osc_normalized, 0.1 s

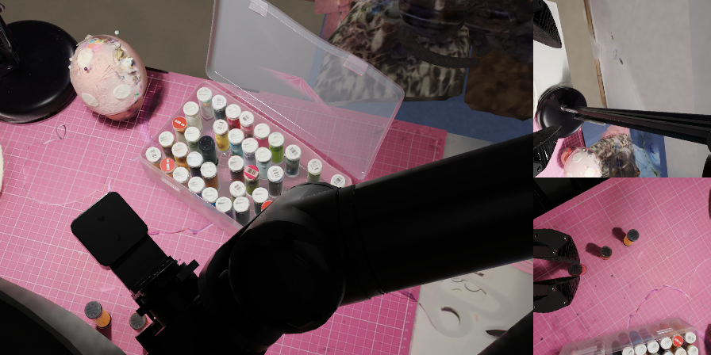R 172 -65 86, 16 23 -96, 83 -56 0, 16. L 376 337 235, 78 -22 -59, -27 -96 0, 92. Camera 40 -198 865, 37 10 -92, 22 -98 -1

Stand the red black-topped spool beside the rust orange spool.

[0.000, 0.000, -0.027, 0.000, 0.000, 0.000, 0.80, 0.000, 0.000, 0.000, 0.000, 0.000, 0.000, -1.00]
